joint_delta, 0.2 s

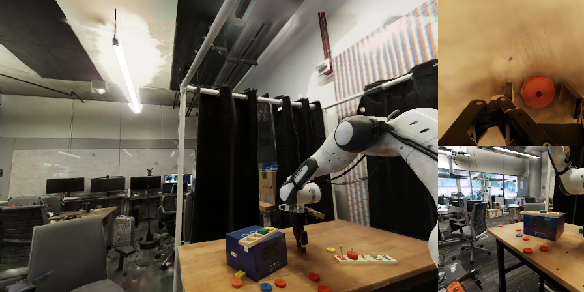R joints -31 33 15 -99 -10 131 -73, 635 -205 12, 0 1 -100, -87 50 1, 53. Camera -57 508 389, 90 -40 15, -40 -92 -5

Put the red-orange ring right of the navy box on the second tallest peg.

R500496499496499500501501
